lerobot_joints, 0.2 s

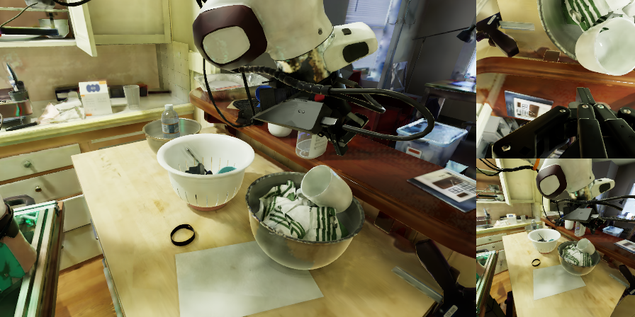R joints 8 10 -33 -114 35 151 -61, 652 -271 286, 56 -4 -83, -15 98 -14, 0. Camera 278 -590 494, 40 79 -47, 90 -43 4
{"j1.pos": 7.6, "j2.pos": 9.8, "j3.pos": -32.8, "j4.pos": -114.2, "j5.pos": 34.8, "j6.pos": 150.8, "j7.pos": -60.8, "grip.pos": 0}

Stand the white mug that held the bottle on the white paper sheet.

{"j1.pos": 7.5, "j2.pos": 9.5, "j3.pos": -32.9, "j4.pos": -114.8, "j5.pos": 34.8, "j6.pos": 150.9, "j7.pos": -61.0, "grip.pos": 1}
